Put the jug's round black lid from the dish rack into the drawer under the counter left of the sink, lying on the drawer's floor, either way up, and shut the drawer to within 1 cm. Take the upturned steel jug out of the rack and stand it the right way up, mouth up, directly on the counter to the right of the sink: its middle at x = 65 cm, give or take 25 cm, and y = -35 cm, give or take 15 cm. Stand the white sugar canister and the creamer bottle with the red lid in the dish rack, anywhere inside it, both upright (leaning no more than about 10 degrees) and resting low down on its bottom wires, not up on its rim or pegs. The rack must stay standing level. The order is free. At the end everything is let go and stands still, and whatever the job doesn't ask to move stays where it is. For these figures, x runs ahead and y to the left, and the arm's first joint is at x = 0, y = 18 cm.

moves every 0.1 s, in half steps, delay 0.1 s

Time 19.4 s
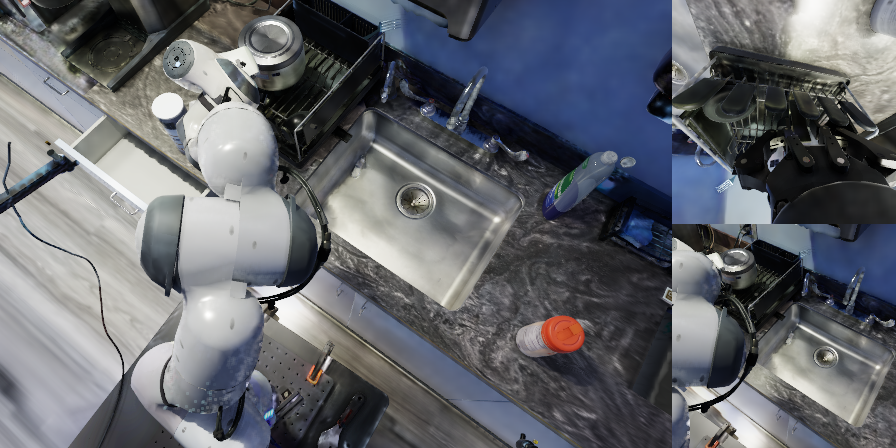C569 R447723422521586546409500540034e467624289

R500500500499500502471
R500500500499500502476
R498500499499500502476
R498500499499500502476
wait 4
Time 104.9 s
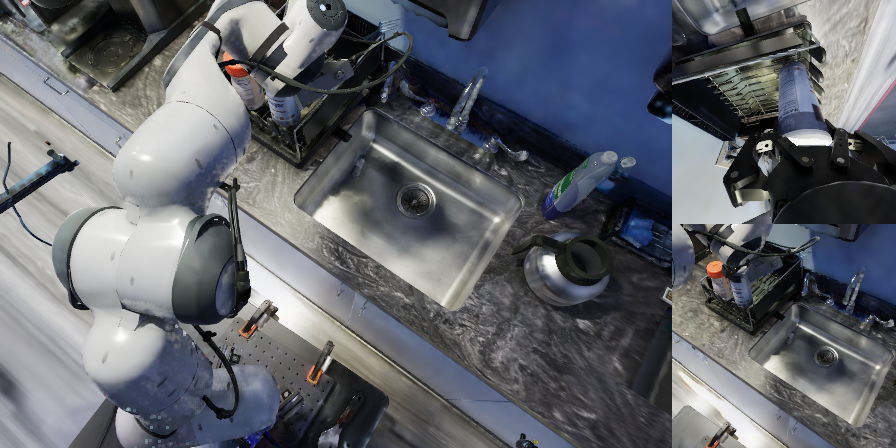C569 R464696414464585538425498433075e447614280

R507552517508500501490
R507532515508500501490
R505518515508500501490
R505502515508502501490
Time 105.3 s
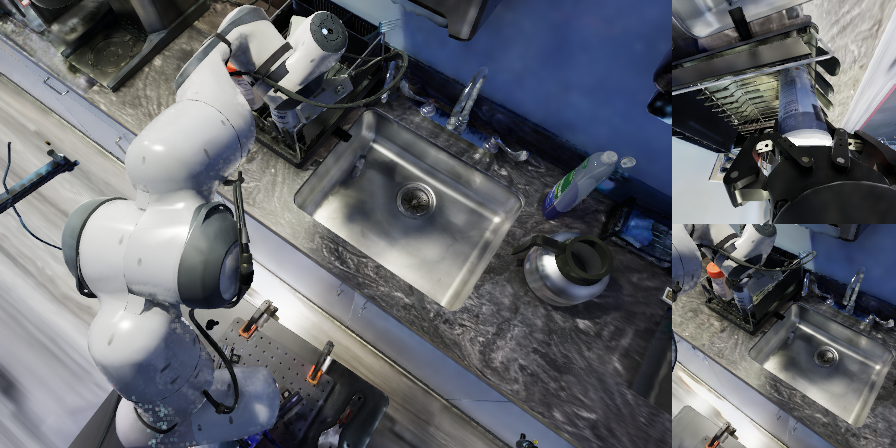C569 R464706415463585538426498433075e447616284

R505500515507502498490
R506500513507502498490
R506500513505502498490
R507500511
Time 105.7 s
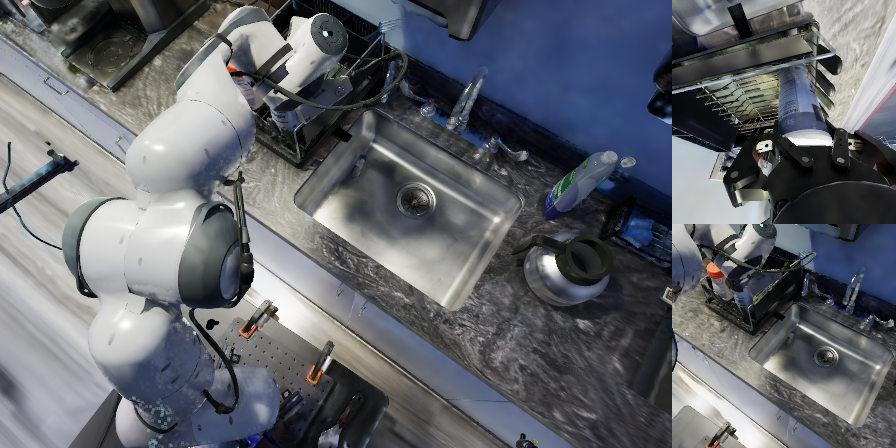C569 R464706415463585538426498433075e447616284

R507500511
R507500509
R506500506
R505500504
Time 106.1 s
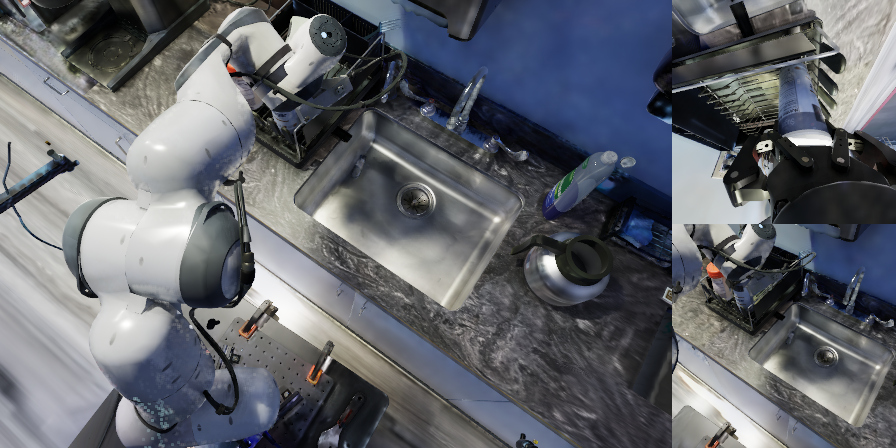C569 R465706416464584540425500434075e447616284

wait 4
R499504502
R499508502
R499512502
R500518500
R500518500
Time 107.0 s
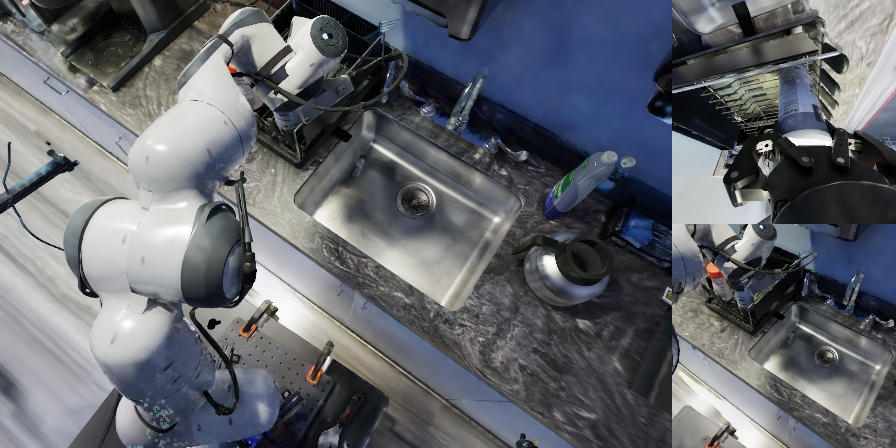C569 R465706417464584541425500434075e448616284

R500500500
hold
hold
hold
R500500500500500500514
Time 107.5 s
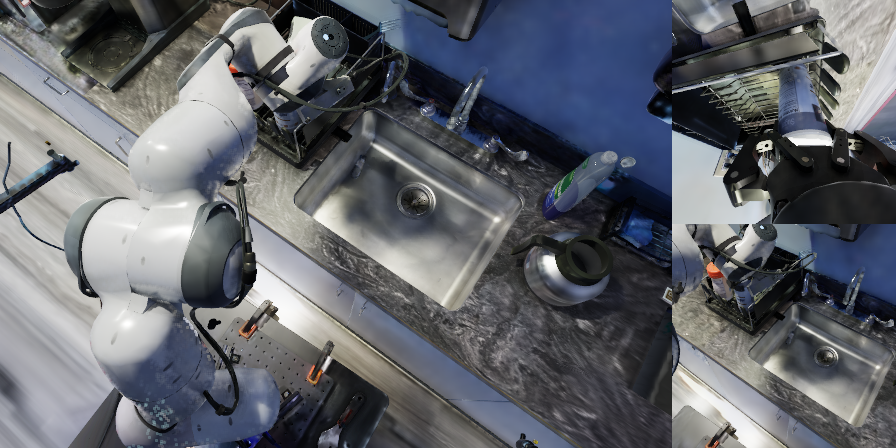C569 R465706417464584541425500434075e448616284

R500498500500500500512
R501498498500500500512
R501498498500500500506
R507480486
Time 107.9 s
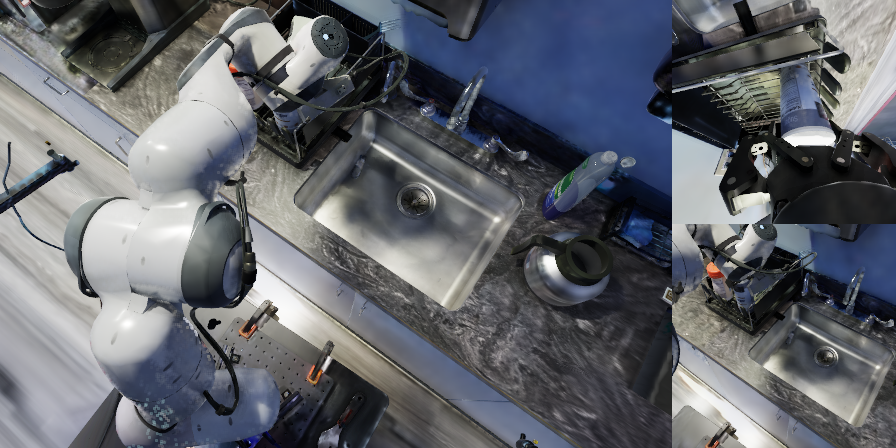C569 R465706417464584541425501434087e448616284

R518460474
R526438463
R531424450
R532416435
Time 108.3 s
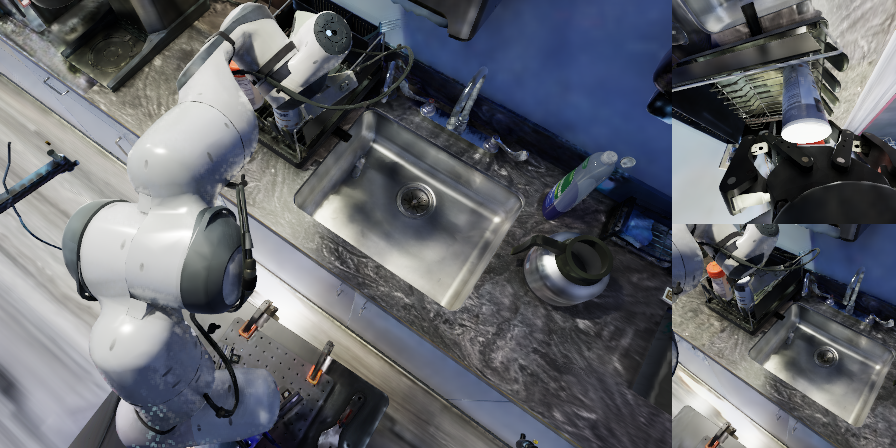C569 R468701417465583543425503434087e448615281

R529416425494500504500
R518428402492500504500
R507440381492500504500
R493458378492500504500
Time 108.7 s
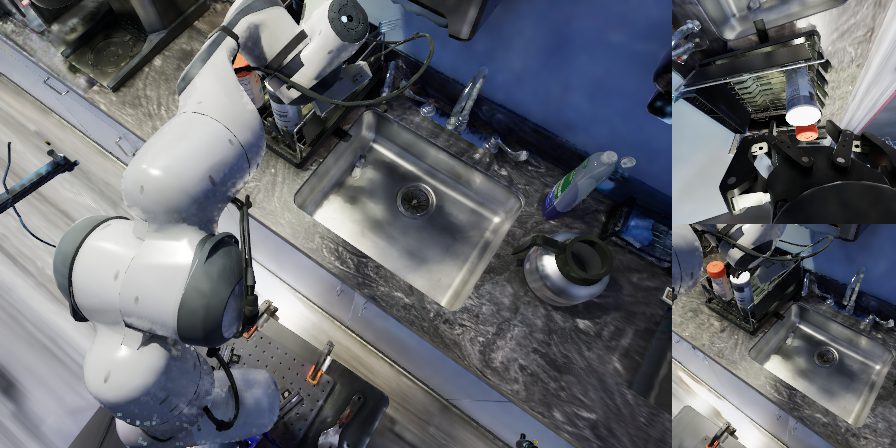C569 R474687409466583544425504434087e451610273

R484472379492500504500
R480488408492500505500
R481500436492500504500
R483510460492500504500
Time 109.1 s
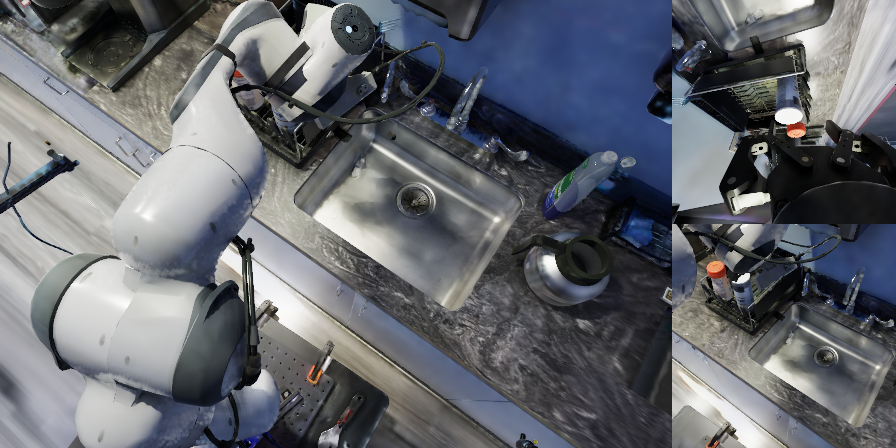C569 R475681397465583543425503434087e452606261

R485514471493500502500
R487516478493500502500
R490512481493500502500
R493508483
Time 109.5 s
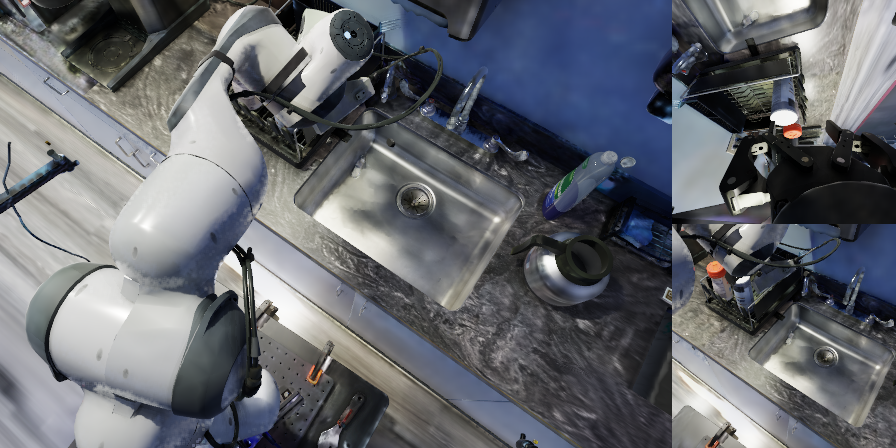C569 R473682395465583542425502433087e452605258

R496502488
R497498490
R498498495
hold
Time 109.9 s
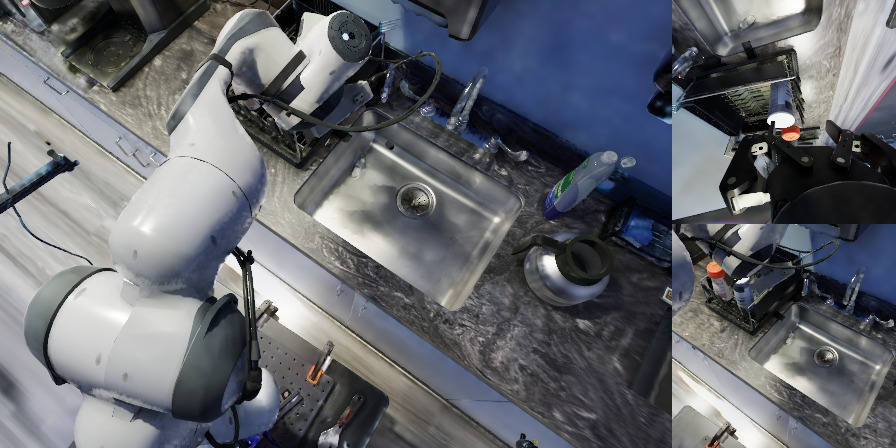C569 R473683393464584541425500434087e453605257

hold
hold
hold
hold
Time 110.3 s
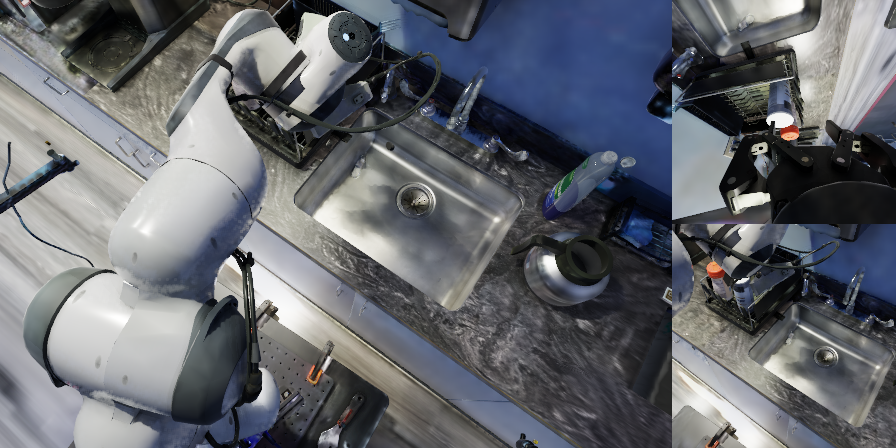C569 R472682393464584541425500434087e453605257

hold
hold
hold
hold
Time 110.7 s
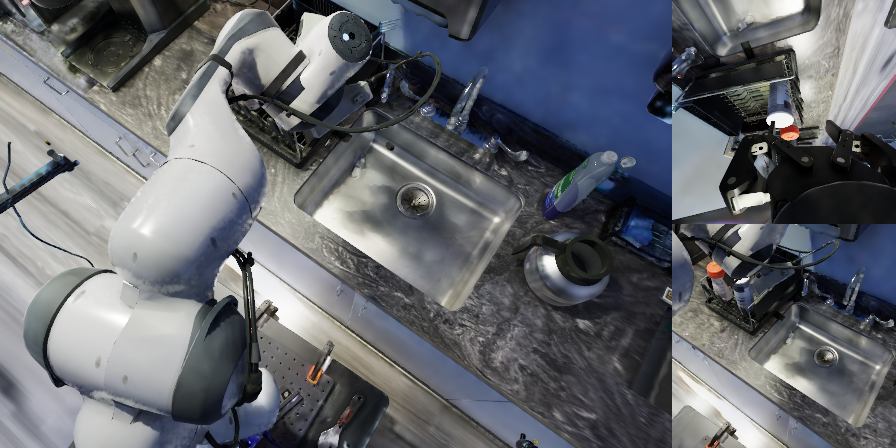C569 R472682393464584541425500433087e453605257

hold
hold
hold
hold
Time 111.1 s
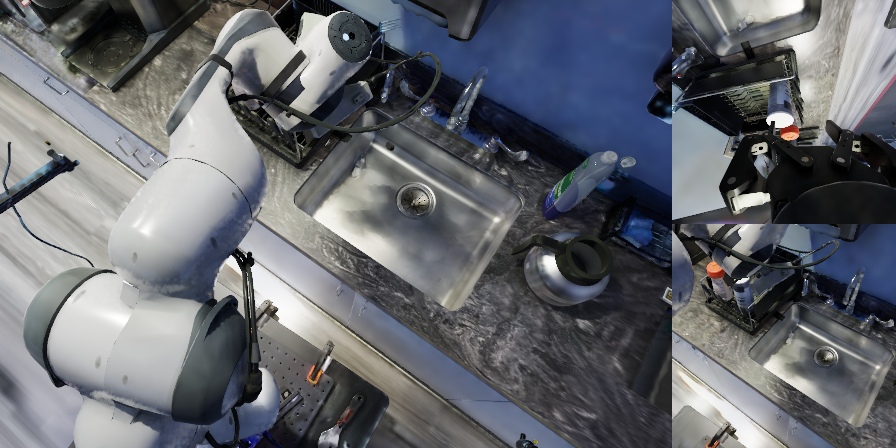C569 R472682393464584541425500433087e453605257

hold
hold
hold
hold
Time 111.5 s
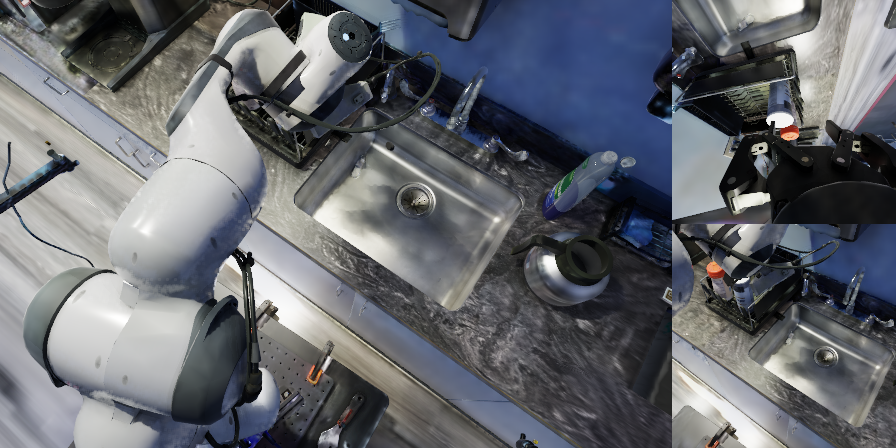C569 R472682393464584541425500433087e453605257

done
